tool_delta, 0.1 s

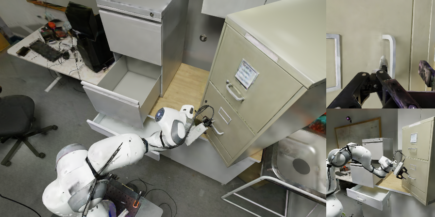R 257 874 463, 78 61 12, -57 78 -27, 44. Camera 1117, 0 82 57, 100 0 0

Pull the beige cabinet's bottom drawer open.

R490489543502499500501
